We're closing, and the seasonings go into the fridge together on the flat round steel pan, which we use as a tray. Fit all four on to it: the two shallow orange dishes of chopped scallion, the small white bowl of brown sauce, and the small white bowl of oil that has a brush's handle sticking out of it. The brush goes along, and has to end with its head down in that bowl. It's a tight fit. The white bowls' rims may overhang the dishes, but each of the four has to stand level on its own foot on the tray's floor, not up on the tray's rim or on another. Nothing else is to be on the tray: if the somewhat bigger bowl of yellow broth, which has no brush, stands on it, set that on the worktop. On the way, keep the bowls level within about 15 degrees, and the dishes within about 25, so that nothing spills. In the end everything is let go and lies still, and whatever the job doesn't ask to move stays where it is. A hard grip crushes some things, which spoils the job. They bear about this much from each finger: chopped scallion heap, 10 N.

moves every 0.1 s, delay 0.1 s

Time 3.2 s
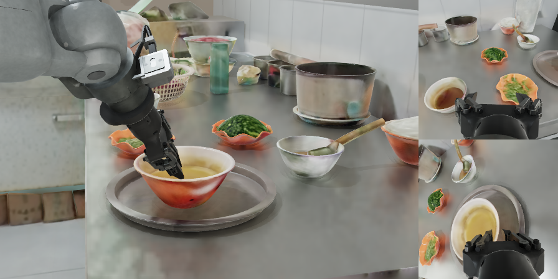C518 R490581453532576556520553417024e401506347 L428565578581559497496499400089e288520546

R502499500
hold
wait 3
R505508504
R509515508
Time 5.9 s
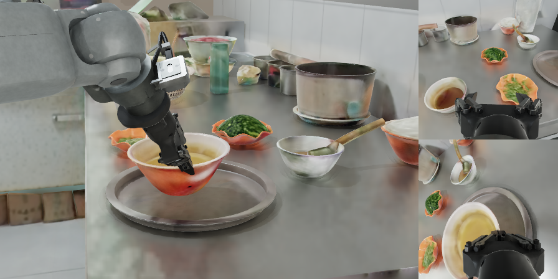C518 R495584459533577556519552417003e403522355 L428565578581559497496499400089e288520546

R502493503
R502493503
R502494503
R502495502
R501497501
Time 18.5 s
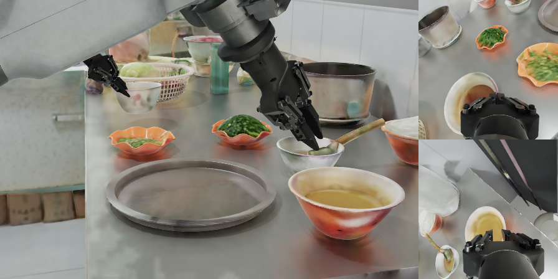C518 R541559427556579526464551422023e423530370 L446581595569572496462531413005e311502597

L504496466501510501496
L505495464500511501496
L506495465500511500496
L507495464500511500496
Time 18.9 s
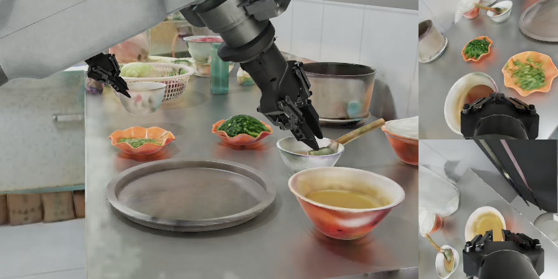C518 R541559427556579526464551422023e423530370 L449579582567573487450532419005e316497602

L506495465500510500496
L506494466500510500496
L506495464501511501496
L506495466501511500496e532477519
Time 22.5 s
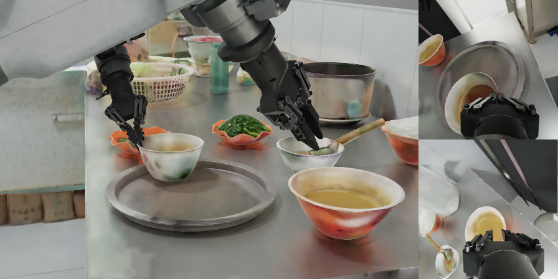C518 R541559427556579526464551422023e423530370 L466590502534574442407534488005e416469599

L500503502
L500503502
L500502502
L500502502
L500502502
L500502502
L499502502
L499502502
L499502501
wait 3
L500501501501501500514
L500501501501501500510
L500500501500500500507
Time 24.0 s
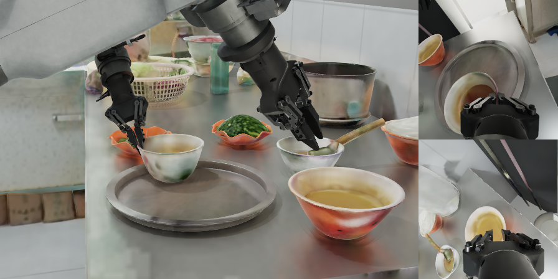C518 R541559427556579526464551422023e423530370 L466592502534574442407534489013e416469599

L500498499
L500498499
L499499498
L497494503
L495489507
L492482514
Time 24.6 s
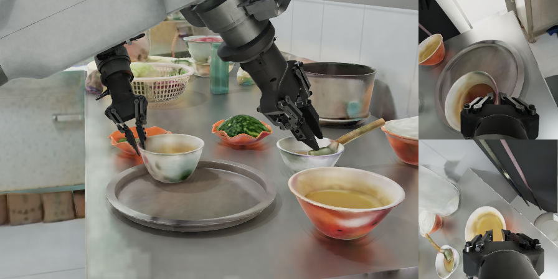C518 R541559427556579526464551422023e423530370 L465590503534574442407534488013e415468600

L489478516
L488480520501501499505
L488485521503502497505
L486492527504502495500
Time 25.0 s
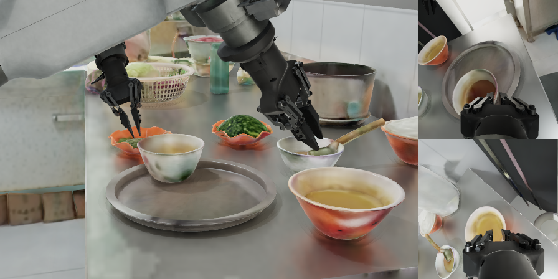C518 R541559427556579526464551422023e423530370 L462582511535574443407536490016e405462605

L484496531504503494500
L483498533505502494500
L490498519503501496500e474500511
L490500518503502496500e473503510
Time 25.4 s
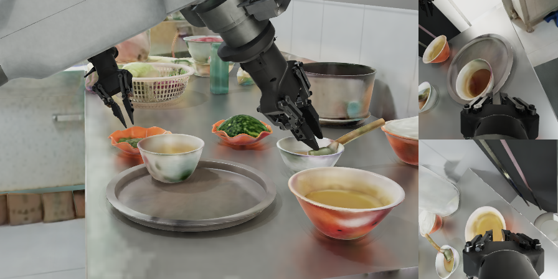C518 R541559427556579526464551422023e423530370 L456581523539575446410544496017e393458611

L488501527504503494500
L484502533505502494500
L489501519503501497500
L490503518503501496500
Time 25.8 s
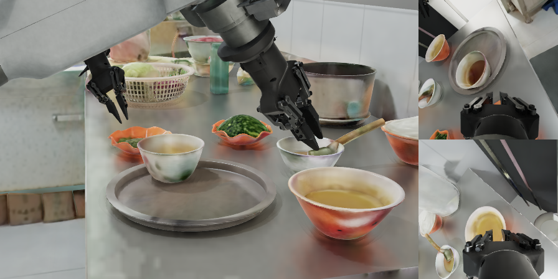C518 R541559427556579526464551422023e423530370 L451581534543575450414551502017e378459615

L488504527504503494500
L483508533505502494500
L492504521503501496500
L492506520503501496500e473508503
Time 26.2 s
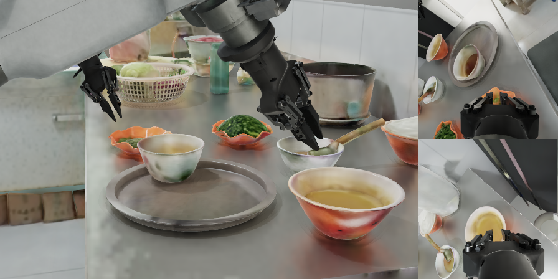C518 R541559427556579526464551422023e423530370 L446583542547574452418557509017e368460617

L490508528505502494500e467509502
L486512532505501495500
L492507521503501496500
L493506518502501497500
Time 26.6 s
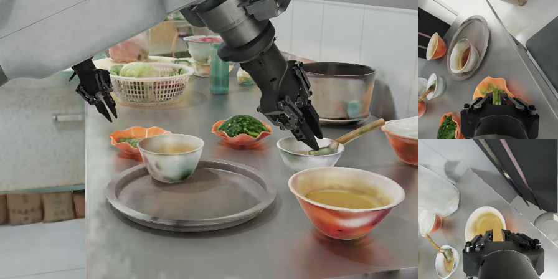C518 R541559427556579526464551422023e423530370 L442586552551573455423563515017e359461617

L493506517503501496500
L493507518503501497500
L494506514502501498500
L496504512502501498500
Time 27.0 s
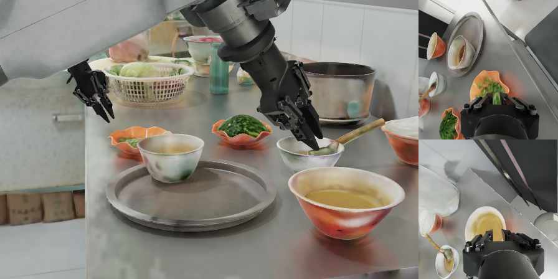C518 R541559427556579526464551422023e423530370 L439588559554572456427566518017e358460617

L496503509
L497503507502500499500
L498503507
L498502506501500499500
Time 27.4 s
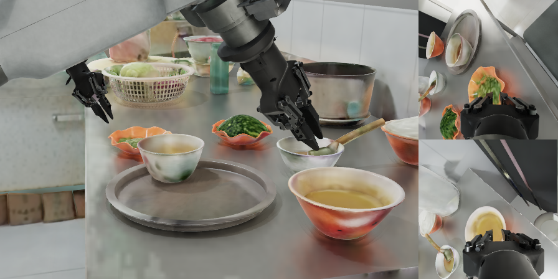C518 R541559427556579526464551422023e423530370 L438589561555572457428567520017e358459617

L498502507501501498500
L498503507
L498502505
L499501502
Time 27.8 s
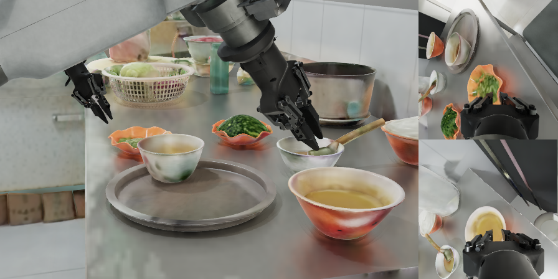C518 R541559427556579526464551422023e423530370 L437590563556571457430568521017e358459617

hold
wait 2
L504508498
L507517496
L511518494
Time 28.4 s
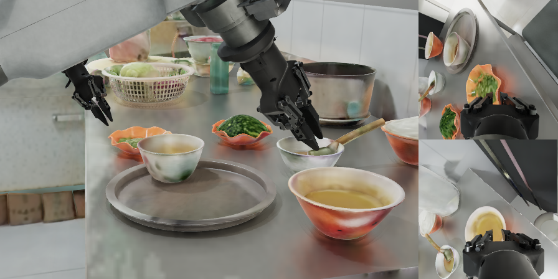C518 R541559427556579526464551422023e423530370 L438593562555571457430568522017e356464617

L513515494
L512508497
L507508495
L502505498501501500482
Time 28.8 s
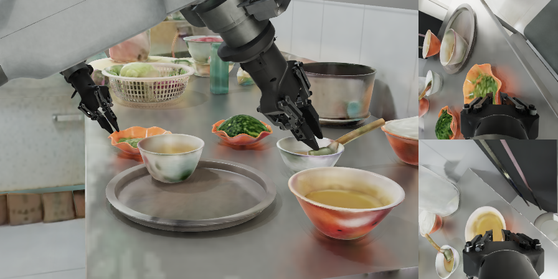C518 R541559427556579526464551422023e423530370 L442597560556571457430568521017e353473618

L500502500501501500482
L501500501500500500490
hold
hold
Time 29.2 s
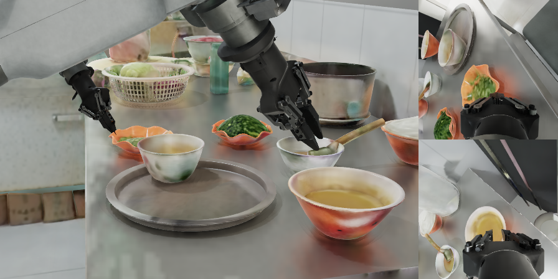C518 R541559427556579526464551422023e423530370 L442598559556571457430568522003e356473618

hold
L500497500
L500494500
L500486499
L500480498
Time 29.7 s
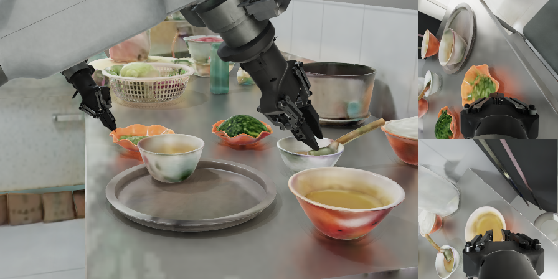C518 R541559427556579526464551422023e423530370 L442597560555572457430567523003e351474618

L502479497
L504481497
L505487498
L504493499
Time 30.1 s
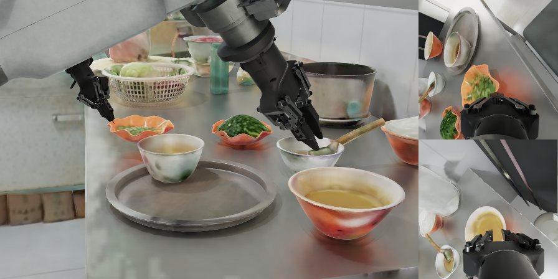C518 R541559427556579526464551422023e423530370 L442590560556571457430568522003e333483613

L501498499
L500499498
hold
hold
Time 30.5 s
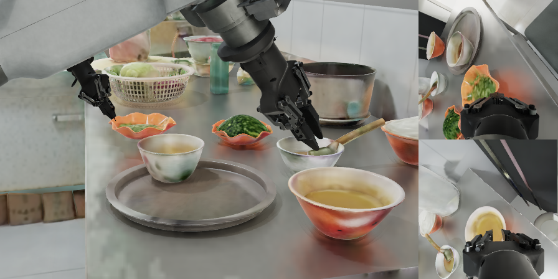C518 R541559427556579526464551422023e423530370 L442590560556571457430568522003e332484613

hold
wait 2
L500491497
L501482494500502500498
L504465488500504499498
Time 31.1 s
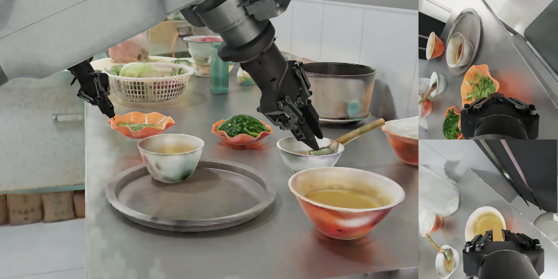C518 R541559427556579526464551422023e423530370 L442588559555572457429567523003e329485612

L505455487500504499498
L506448483499504498498
L505447483500505498498
L505446482500505499498
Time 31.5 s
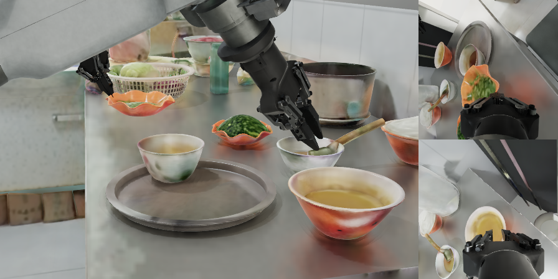C518 R541559427556579526464551422023e423530370 L443569553551572453431567527003e321489607

L505446483500505498498
L506448482501506498498
L505451480500505498498
L507462475501505498498
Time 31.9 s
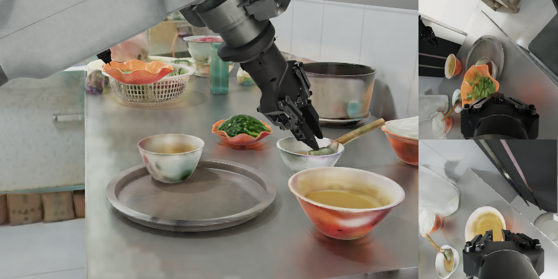C518 R541559427556579526464551422023e423530370 L444551546549572450433567531003e322490607

L506475471501505499498
L504485476500504500498
L504493475500503499498
L506497469500503499498
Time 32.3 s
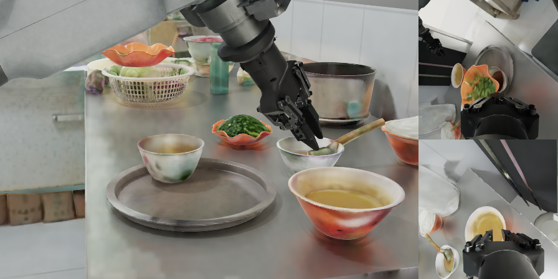C518 R541559427556579526464551422023e423530370 L447541535547571447435568534003e333484613

L503499465500504500498
L503500465500504500498
L503501464500504501498
L502502465501504501498
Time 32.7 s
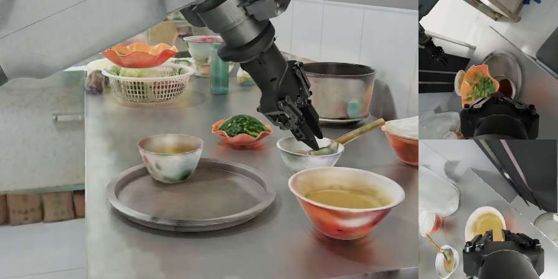C518 R541559427556579526464551422023e423530370 L449540522545571445437569537003e346475617

L503502465501504500498
L503501464500504500498
L504500465500504500498
L505500465500504500498
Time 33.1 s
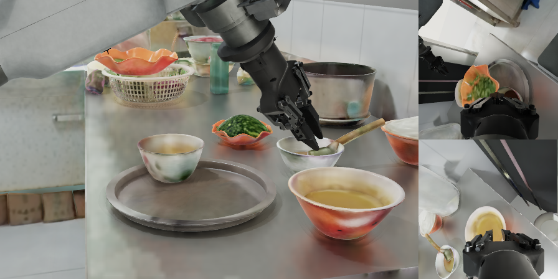C518 R541559427556579526464551422023e423530370 L450541508542571443439568540003e368462617

L506500465500504500498
L507500467500503500498
L507503466500503499498
L507506465500504499498e548501481
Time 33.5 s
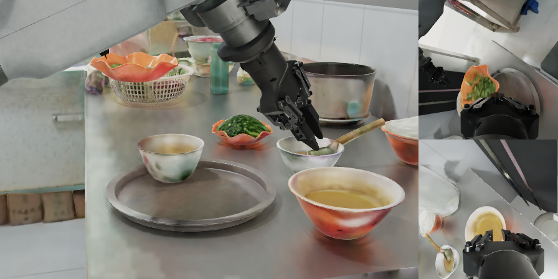C518 R541559427556579526464551422023e423530370 L453541492539571441441568543003e391456611

L505506473500504500498e536504485
L506516481500503500498
L506527485500503500498
L502524491
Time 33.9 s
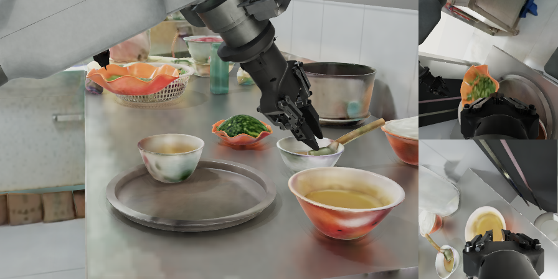C518 R541559427556579526464551422023e423530370 L454546483536571439444569546003e404457605

L502526498500502500498
L502532501500503500498
L500538502501503501498
L501537502501503500498
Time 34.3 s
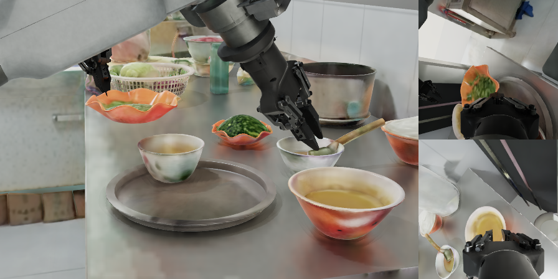C518 R541559427556579526464551422023e423530370 L454557481534571438446569548003e410462602

L501538501500503501498
L501538502500502501498
L502538502500502500498
L501538502500503500498
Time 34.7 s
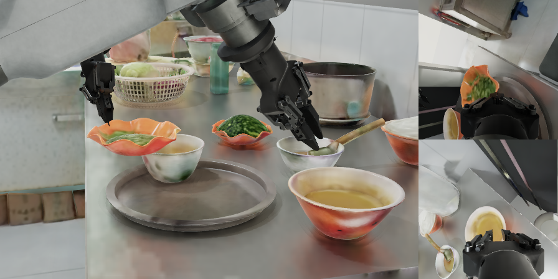C518 R541559427556579526464551422023e423530370 L454573481531570436448569551003e416470599

L501537503501503501498
L503536504
L504533504500502500498
L503526505
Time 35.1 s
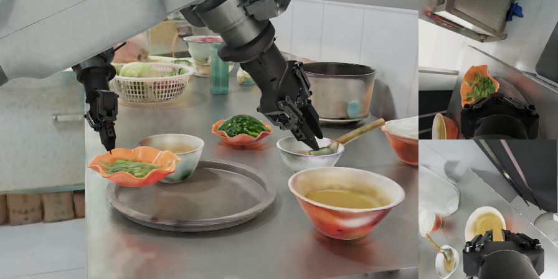C518 R541559427556579526464551422023e423530370 L454586481528571435450568553003e419476597

L506520507
L507515507
L507513507
L506510506
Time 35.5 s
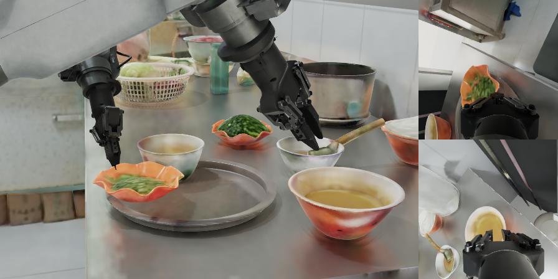C518 R541559427556579526464551422023e423530370 L456593484527571435450568553003e421480595

L505508505e506497495
L505507505e507495494
L504506505
L504505504
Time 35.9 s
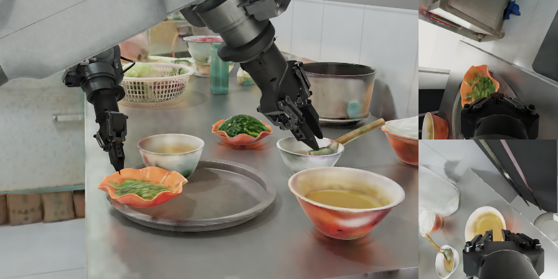C518 R541559427556579526464551422023e423530370 L458596485527571435450568553003e422480594

L504505503
L503505503
L502505503
L501504501e506496494
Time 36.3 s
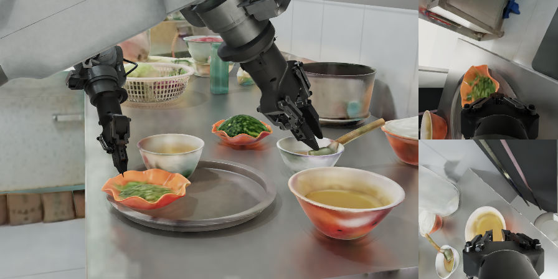C518 R541559427556579526464551422023e423530370 L459598486527571435450568553003e422480594

L501503501e506495494
L501502502
L502501503
L501501502
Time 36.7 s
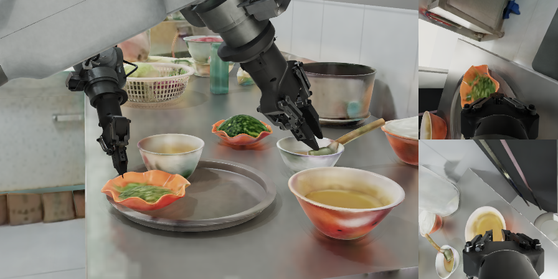C518 R541559427556579526464551422023e423530370 L459598486527570434450569553003e424479592

L501501502
L501501501
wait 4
L500501501501501500514
L500501501501501500510
L500500500500500500508
L499499498
L499499498
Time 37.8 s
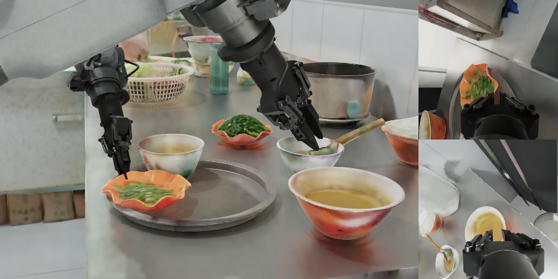C518 R541559427556579526464551422023e423530370 L459599487527571435450568554012e424479592

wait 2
L498495503
L497490507
L495485514
L492483517
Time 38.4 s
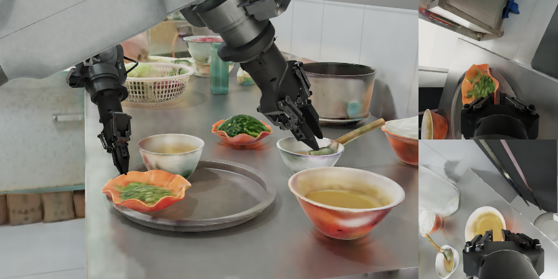C518 R541559427556579526464551422023e423530370 L459596489527571435450568553012e422477594

L492484521501499500506
L492486524501498499506
L491491530502497498500
L490495534502497498500
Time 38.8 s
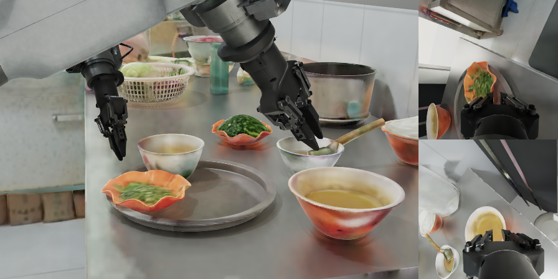C518 R541559427556579526464551422023e423530370 L456590498530571436450568553017e414470601

L491496535502496499500
L491498535502496499500
L491499535502496498500
L491500536502495498500
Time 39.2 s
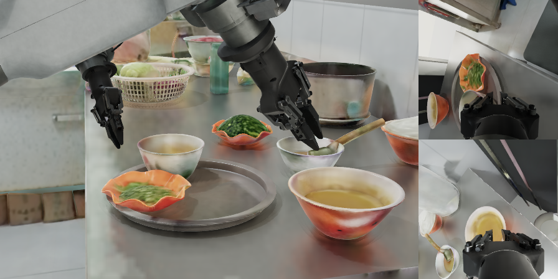C518 R541559427556579526464551422023e423530370 L453589512535572440449568553017e402466608

L493500536503495498500
L496500536503495498500
L498500536502495498500e465498512
L505500535502495498500e470500510
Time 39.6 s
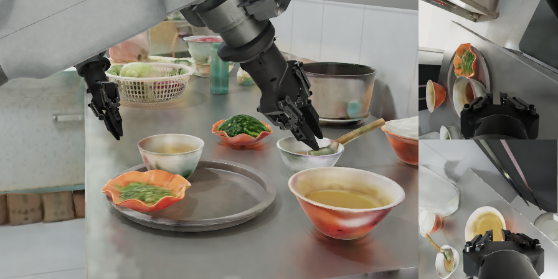C518 R541559427556579526464551422023e423530370 L450588528542573446448568551017e389464613

L513501536503495498500
L518500535504495498500
L521501533503495498500
L525501530503495498500
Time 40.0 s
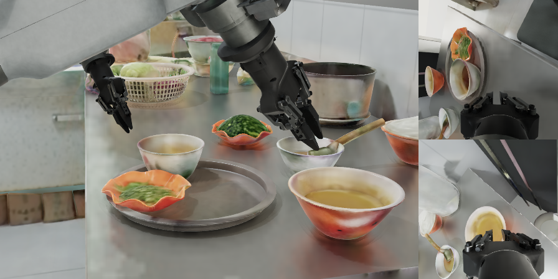C518 R541559427556579526464551422023e423530370 L455588539547574451446568551017e382463615

L528500530503495498500
L529499528503496497500
L529500528503496497500
L527500528503496498500
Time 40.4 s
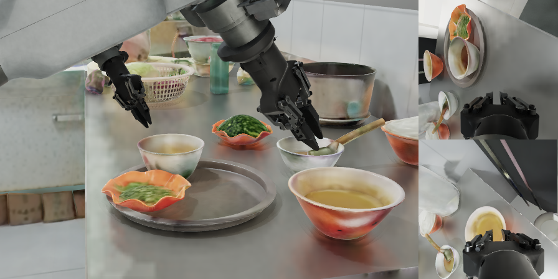C518 R541559427556579526464551422023e423530370 L465589551552574457445567549017e382463615

L527500528503495498500e502503500
L528500528503495497500e503504500
L527500528502495498500
L527500529502496498500
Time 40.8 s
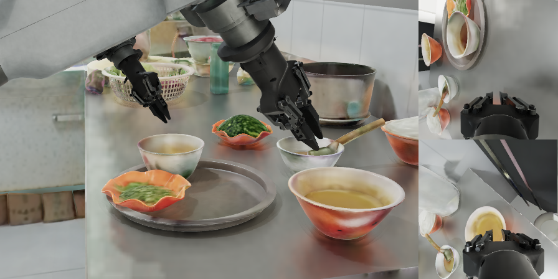C518 R541559427556579526464551422023e423530370 L476589561557574463444567548017e384464615

L528499529503496497500
L528500529503495498500
L528500528503495498500
L528500528503496497500
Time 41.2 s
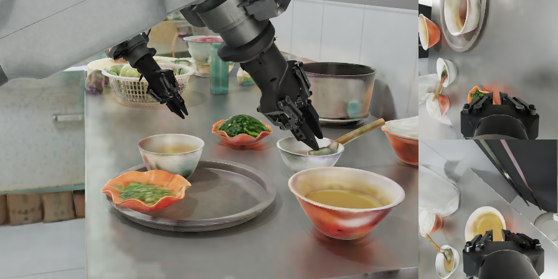C518 R541559427556579526464551422023e423530370 L488588573561573470443567547017e389465614

L525500526503496498500
L516500518502497499500
L514499514501498499500
L512501513501498499500
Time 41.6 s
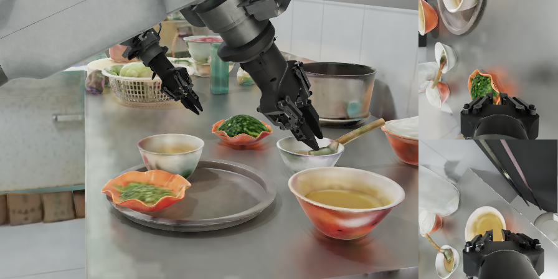C518 R541559427556579526464551422023e423530370 L495588580564572474442568546017e392465613

L513499514
L511500511501498499500
L510500510
L507500507
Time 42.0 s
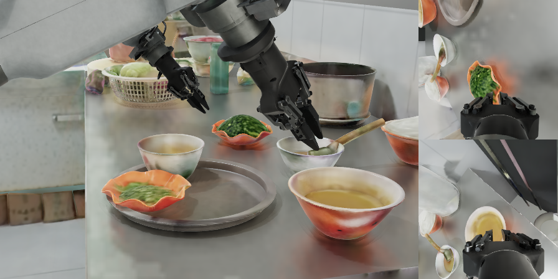C518 R541559427556579526464551422023e423530370 L499589585565572477442568545017e394466612

L506499506501499499500
L506499505
L505500504
L505499505
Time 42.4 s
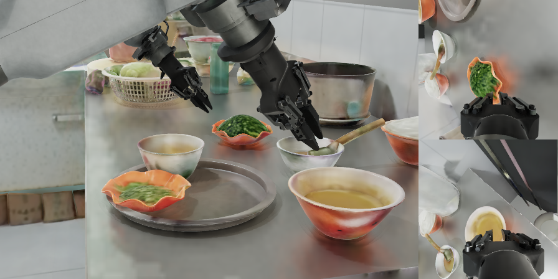C518 R541559427556579526464551422023e423530370 L501589587566572478442568545017e395467611

L505500505501499500500
L504499503
L502500501
hold
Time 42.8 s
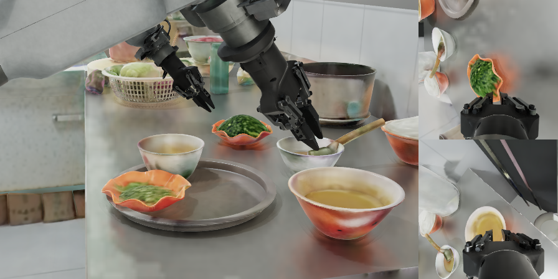C518 R541559427556579526464551422023e423530370 L502589588566572478442567545017e396467611

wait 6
L504510499
L508520498500499499500
L510521497
L511517497
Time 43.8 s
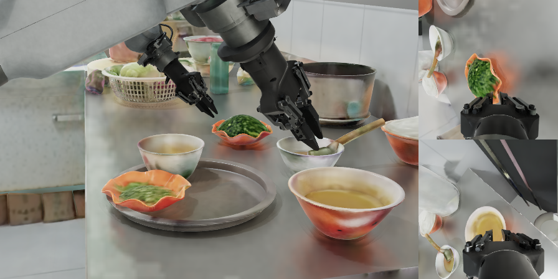C518 R541559427556579526464551422023e423530370 L504593587567571479442568545017e400470610

L511510498
L508507499
L503504500500500500483
L501501500500500500483
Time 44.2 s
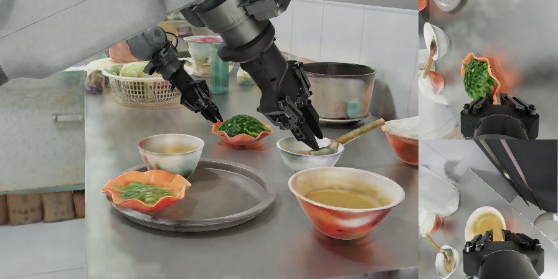C518 R541559427556579526464551422023e423530370 L508598587567571480442568545014e404473607

L500499500499500500490
hold
hold
hold
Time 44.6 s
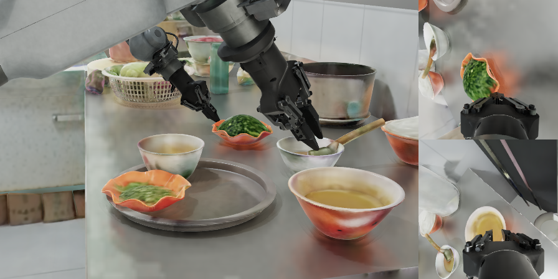C518 R541559427556579526464551422023e423530370 L508598587567571479442568545003e404473607

L501494500
L501490499
L501477499
L499467498
